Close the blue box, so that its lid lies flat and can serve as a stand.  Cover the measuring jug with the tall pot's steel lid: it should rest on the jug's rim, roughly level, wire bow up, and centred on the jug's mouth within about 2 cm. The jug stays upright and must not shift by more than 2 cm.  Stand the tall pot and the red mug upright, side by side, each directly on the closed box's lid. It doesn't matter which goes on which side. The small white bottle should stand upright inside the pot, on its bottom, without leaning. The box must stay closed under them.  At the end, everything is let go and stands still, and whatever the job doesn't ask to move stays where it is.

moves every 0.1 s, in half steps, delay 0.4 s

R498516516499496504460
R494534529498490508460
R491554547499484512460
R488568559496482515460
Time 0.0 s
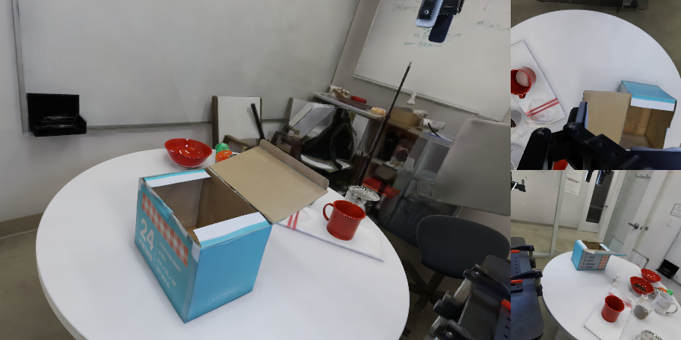C524 R561491365502600490434494425087e645406289

R487574563495480517460
R483574564495480519460
R481572563495480519460
R481572563495478519463
R480570565495478519472
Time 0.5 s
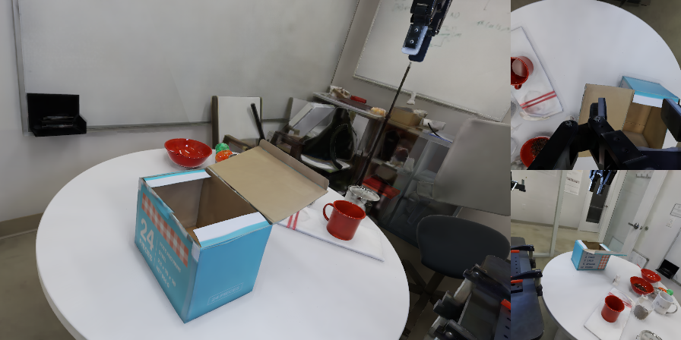C524 R560498371498600490440491420051e643405293

R478570566497478520482
R477568568497480520491
R474566572497480520500
R474566574497478518500
R474566578497478518500
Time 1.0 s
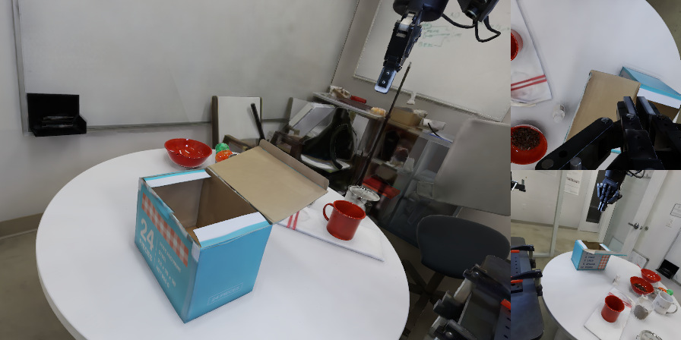C524 R559512382490599487452483414004e635405303

R474568580497478518500
R475568582499478518500
R477570585499480518500
R479570585499480518500
R479570585499480518500
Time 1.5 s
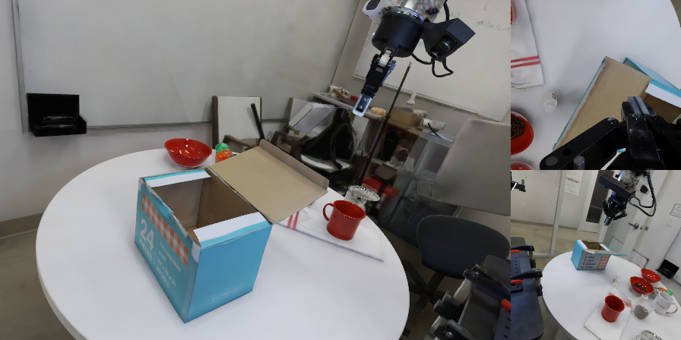C524 R556526392481597482466477409000e625407314

R479572585499480518500
R476574580499480518500
R473576576497478518500
R471578567497478520500
R470580558494476521500
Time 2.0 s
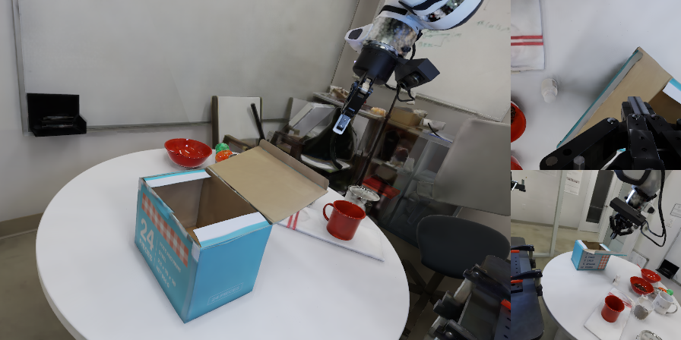C524 R554539404474594478481472406000e614413328

R468584547494480521500
R469586539495482519500
R466588524495486519500
R465588513495486519500
R459582499495488519500
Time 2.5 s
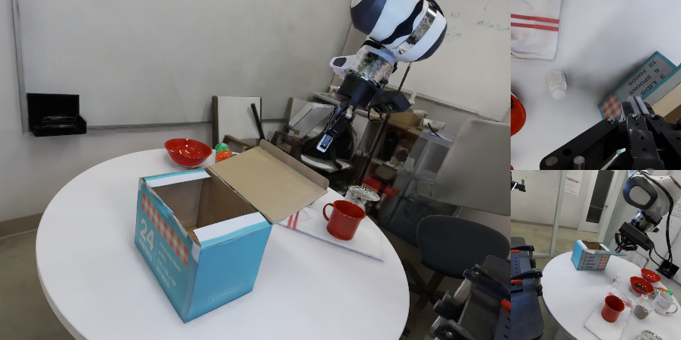C524 R552555415468591473497470405000e606424343

R454578494497488520500
R441550482500490516500
R430526475503492511500
R427488472506494510500
R429458470508494508500
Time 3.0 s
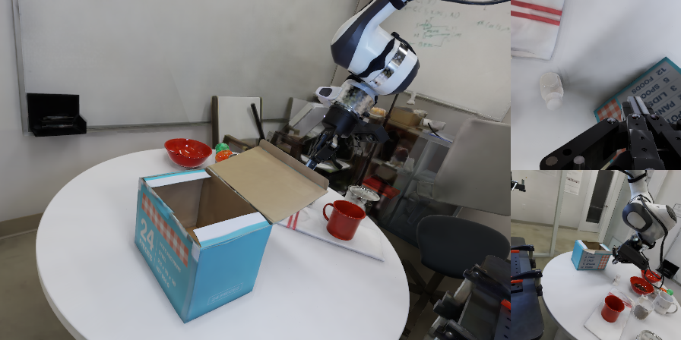C524 R548571414464587467507467406000e602434352

R444430476509496506500
R458410480507496506500
R468400475508498502500
R472398465507500496500
R471404455509502488500
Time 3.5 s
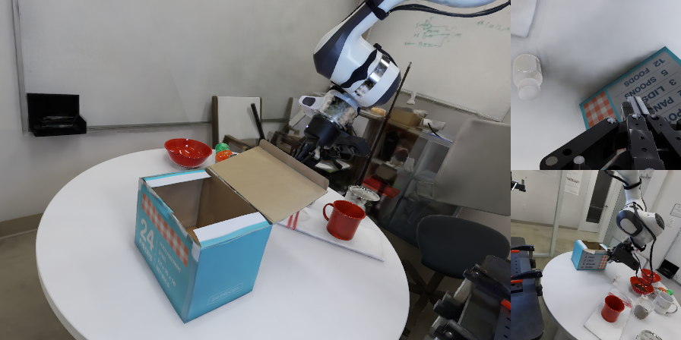C524 R537575408461585464515467407000e600437353

R469410448513502483500
R463420444517502478500
R461430444519502476500
R458442443521502475500
R456450442521504475500
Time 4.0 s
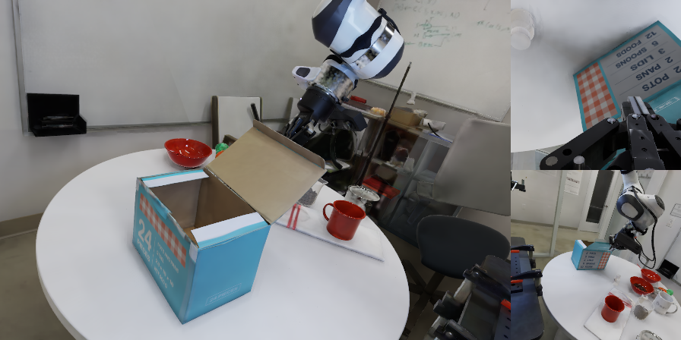C524 R528559404461586468518472406000e600429345

R455462444521504475500
R455472446523504477500
R459482453520504479500
R463488461520506481500
R471494471517506484500
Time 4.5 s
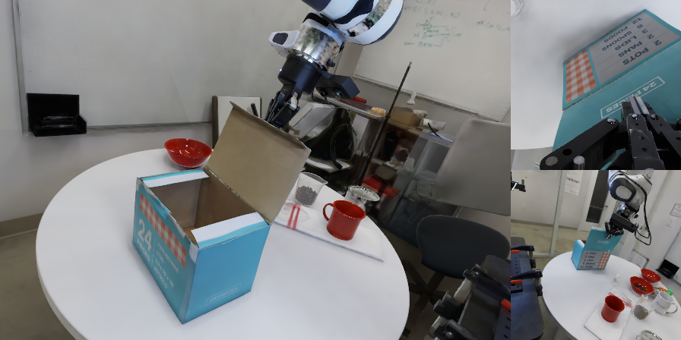C524 R516549393474594476515480403000e598422334

R472496480516504486500
R477498487513504489500
R479500494513504491500
R479502501510504492500
R480502505510504492500
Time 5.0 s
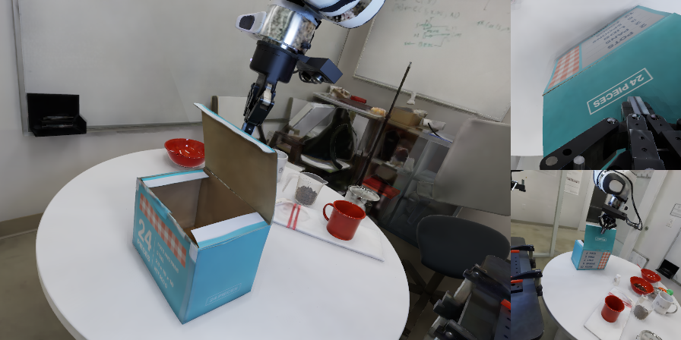C524 R507547382486598486513488402000e594421326

R485502510508504494500
R483504508508504494500
R483504508508504494500
R485502508508502494500
R484502506508502494500
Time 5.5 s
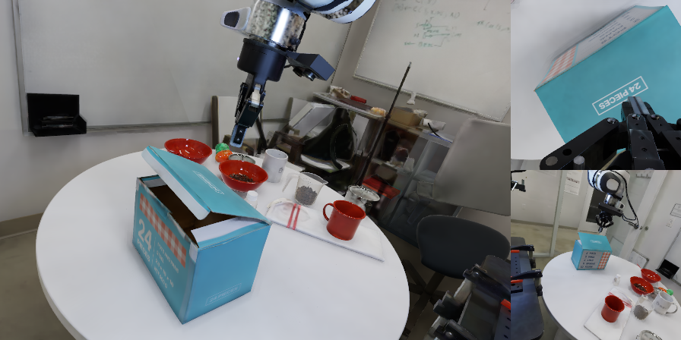C524 R504547378491599491513492401000e592421324

R482504505508502494500
R486502506507504496500
R489502509505504495500
R492500512505504497500
R494498515505502497500
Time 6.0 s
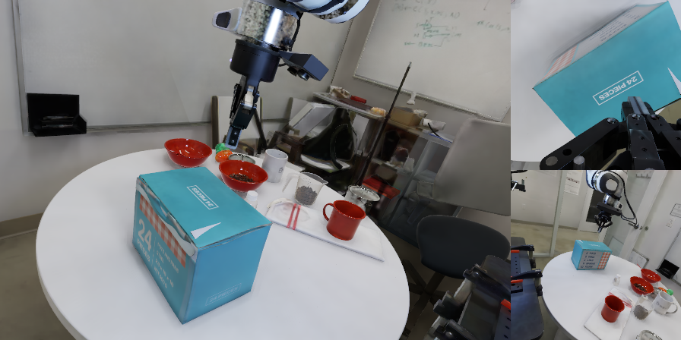C524 R502548377493600493513494401000e590422323

R494498515
R494496513
R495498509
R496500505
hold
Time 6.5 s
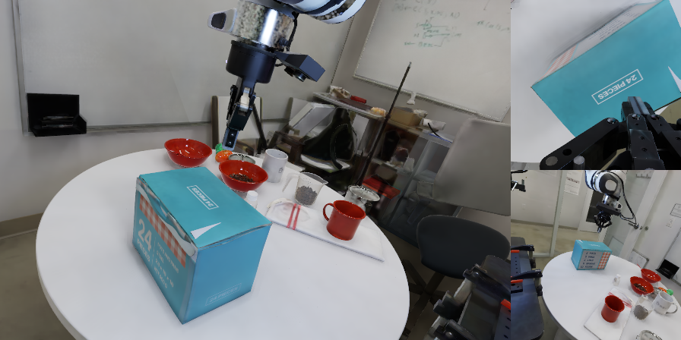C524 R501549377494600494512495401000e589423323

hold
hold
hold
R503498497
R503498497
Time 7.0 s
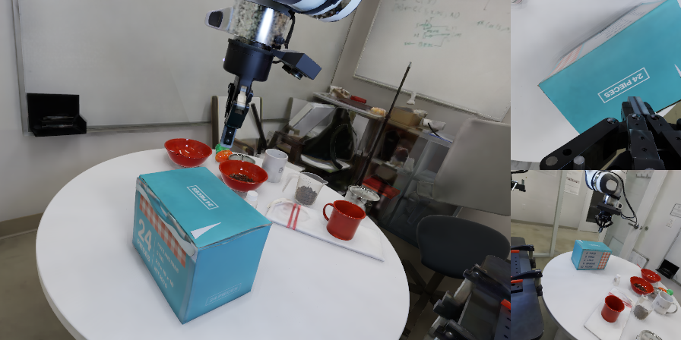C524 R500549378495600496511497401000e588423322

R503498497
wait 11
R517502513500498500526
R536508527500496500526
R557516543500492500523
R574522554500490500514
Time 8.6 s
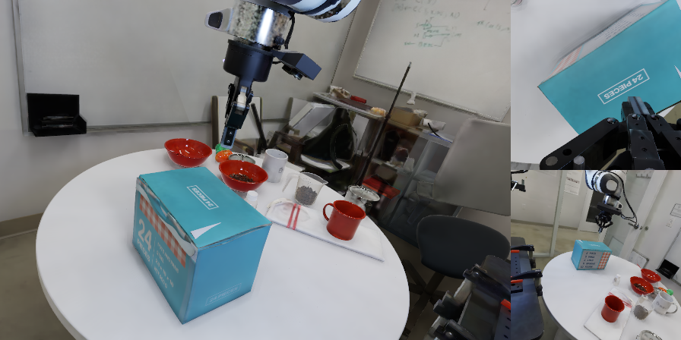C524 R500549378495600496511496401000e588424323

R584526558500488500505
R586524559501486502500
R582524556503484503500
R578524555503484505500
R577524552503484505500
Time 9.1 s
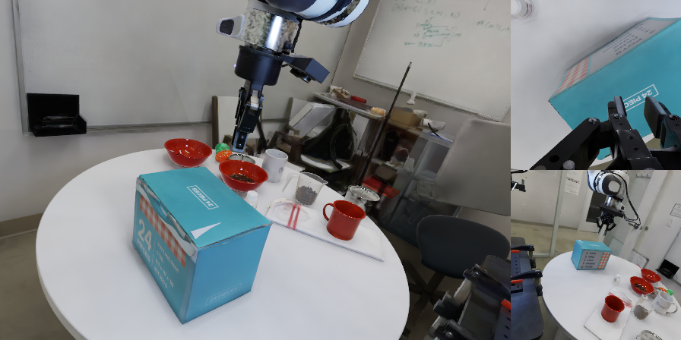C524 R507551384497600496513496401025e589423325

R576524554503486505500
R578524555505486505500
R576524556505486505500
R576524556505484505500
R576524556505484505500
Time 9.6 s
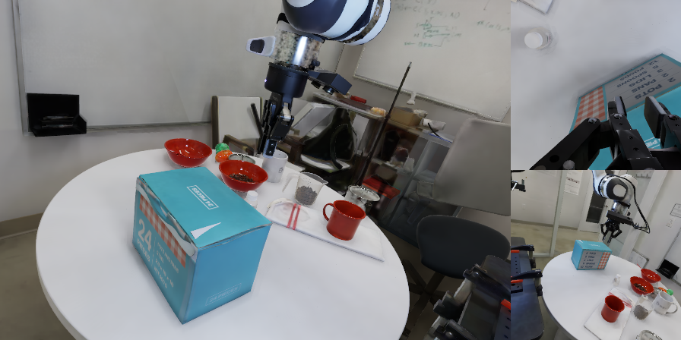C524 R522555395498600495519495402025e593423329

R576526556505484504500
R575530558505486504500
R575532560505486504500
R574534562505486504500
R574538562505484504500
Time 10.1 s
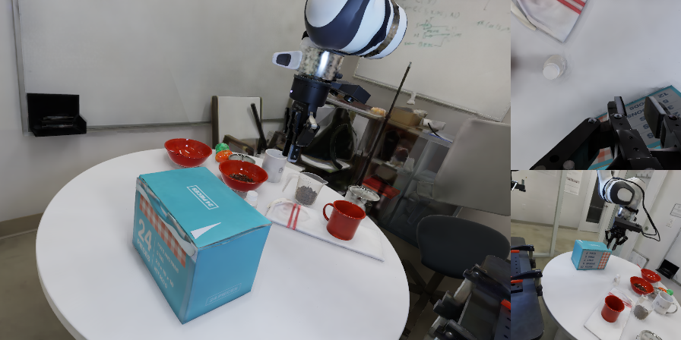C524 R536558406499600495525496403025e596423334

R574538564503484503500
R572538563503484503500
R569538565505486504500
R566538570505486504500
R565538572505484504500
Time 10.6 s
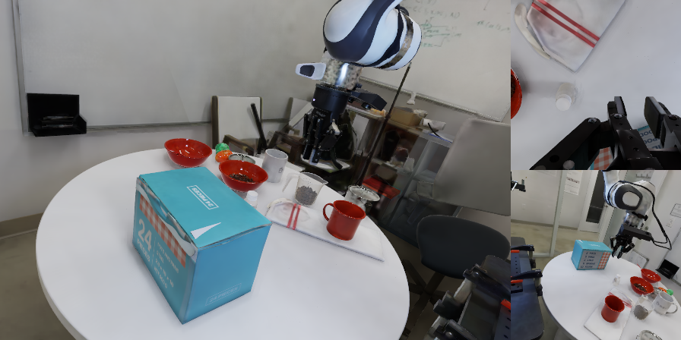C524 R551561416499600496531496405025e600424339

R565538574505484504500
R565540574505484504500
R565540574505486504500
R565540574506486502500
R565540574506484502500
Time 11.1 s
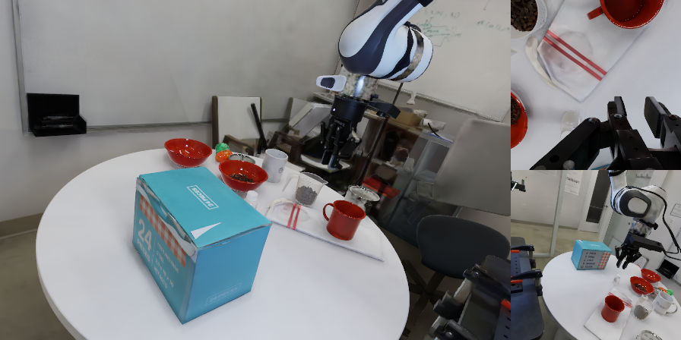C524 R565565425499600496538496407025e603427344

R564540576505484504500
R564542576505484504500
R564542576505484504500
R565542574505484504500
R563542573505486504500
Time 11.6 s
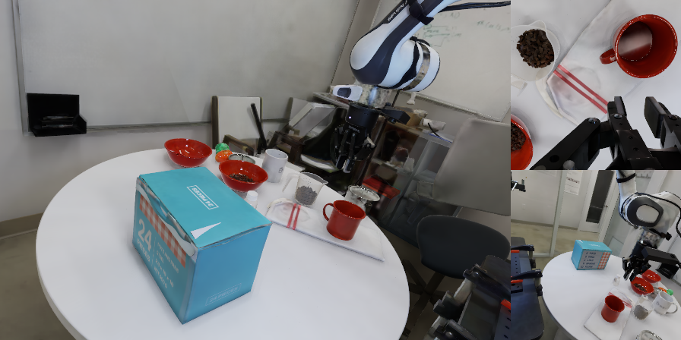C524 R579569436500600496543497410025e607431351

R563542573503486503500
R563542573503486503500
R563542571503484503500
R564544569501484504500
R557540563501486504500
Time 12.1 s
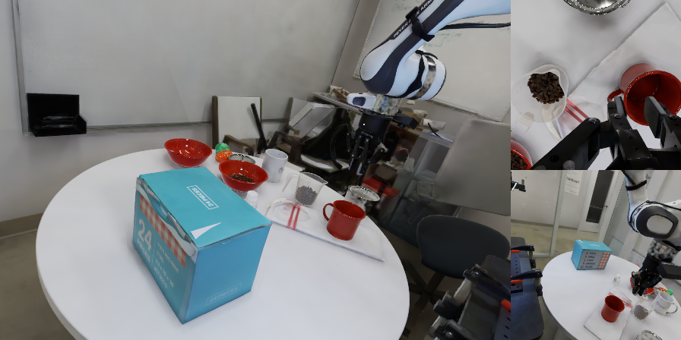C524 R594573447501600498549498413025e611436358

R553538558501486504500
R542536551501488504500
R534532542499488504500
R525530536499490504500
R520528532499490504500
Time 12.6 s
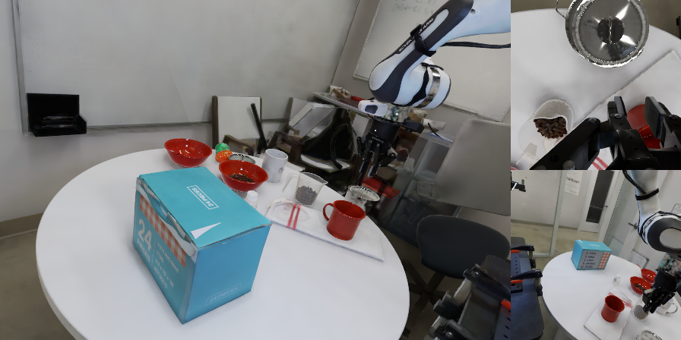C524 R607578458502600500555499416025e616442364

R517526529501492504500
R516526525501492504500
R509524519499494504500
R510522517499494504500
R510522517499494504500
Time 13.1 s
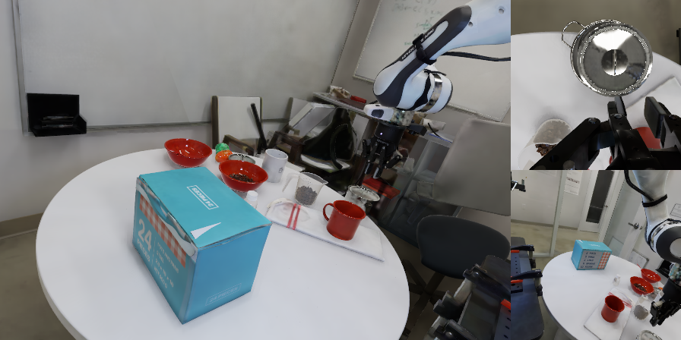C524 R614580464502600500558499418025e620447368

R508520517500494506500
R510522515500494506500
R512522516500494506500
R508522515499494504500
R503520511499494504500
